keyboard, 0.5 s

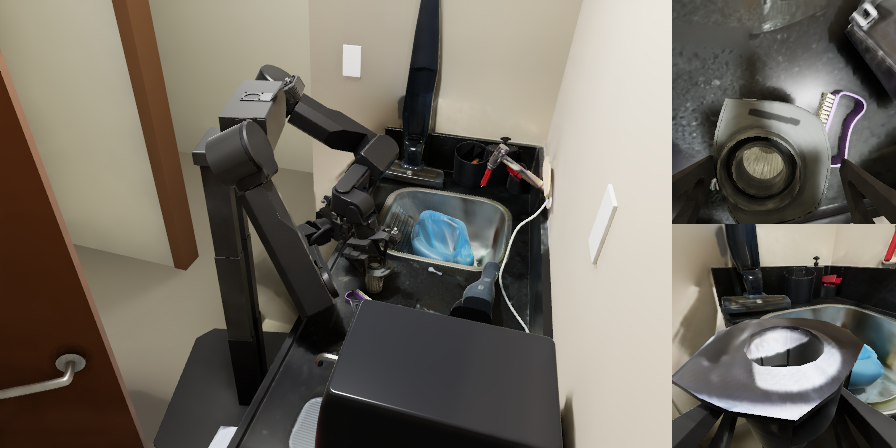R 36 865 1306, 70 7 71, 71 0 -70, 65. L 102 860 1067, 23 96 -16, -58 0 -82, 99. Base. Camera 959, 0 56 83, 100 0 0

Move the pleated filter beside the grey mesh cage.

R> x7 L> f5
